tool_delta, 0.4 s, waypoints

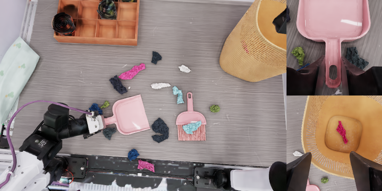R 360 400 256, 12 65 75, 99 0 -16, 66. L -144 704 27, 81 54 22, 27 0 -96, 25. Camera 751, 0 98 18, 100 0 0

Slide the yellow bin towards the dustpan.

R484444491511488490496 L500500500500500500475
